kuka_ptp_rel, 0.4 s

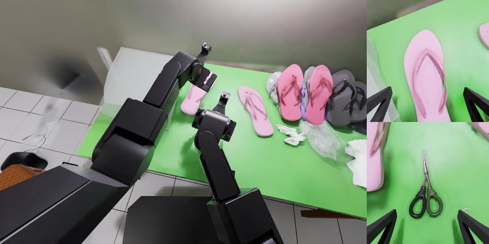R joints -3 -13 21 -93 20 -43 75, 499 -88 52, 44 -19 -88, -41 -91 -1, 84. L joints 36 8 -21 58 8 -14 -59, 688 -42 89, 46 -35 -82, -59 -80 1, 99. Torso joints 101. Base. Camera 216 28 569, 49 -1 -87, 1 -100 2

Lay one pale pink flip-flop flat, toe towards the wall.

R: PTP_REL {A1 -0.90, A2 2.86, A3 3.75, A4 3.30, A5 -4.95, A6 -4.66, A7 -2.50}
R: GRIP(85.5)
L: PTP_REL {A1 5.71, A2 2.16, A3 -3.13, A4 -18.43, A5 0.20, A6 1.59, A7 11.94}
L: GRIP(99.2)
SET_base({forward 0.1, left 0.0, turn_left -0.09})
